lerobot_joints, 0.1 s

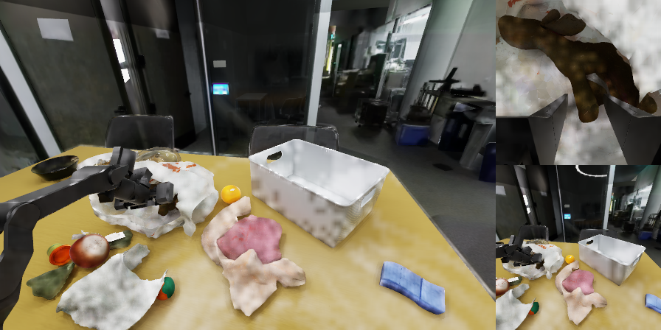R joints 22 119 105 -38 13 -4, 518 168 59, 64 1 -76, 28 -93 22, 44. Camera 118 -322 480, 82 33 -46, 36 -93 -3
{"j1.pos": 22.2, "j2.pos": 118.7, "j3.pos": 104.8, "j4.pos": -38.1, "j5.pos": 13.4, "j6.pos": -3.9, "grip.pos": 52}

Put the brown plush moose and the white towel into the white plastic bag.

{"j1.pos": 22.6, "j2.pos": 116.8, "j3.pos": 104.8, "j4.pos": -40.0, "j5.pos": 13.6, "j6.pos": -3.6, "grip.pos": 61}
